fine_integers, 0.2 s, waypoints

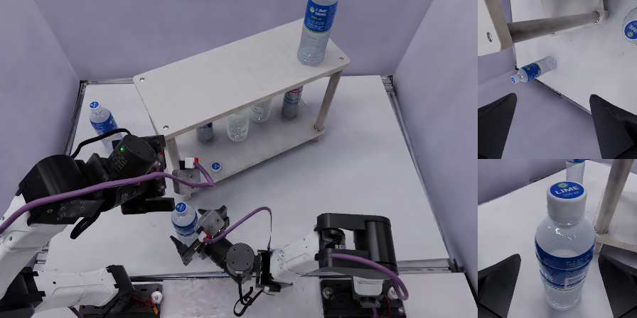R 145 129 137, 68 73 1, 73 -68 0, 88. L 182 198 344, 64 -24 -73, -76 -11 -64, 82. Camera -169 14 942, 53 -1 -85, -2 -100 0
14515,12939,13669,-17270,-7520,-17360,8756,18228,19755,34441,-19121,18650,-9656,8177

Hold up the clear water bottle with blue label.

15319,13122,11069,-17452,-7836,-17224,8790,18000,19945,34621,-19251,18543,-9783,8222
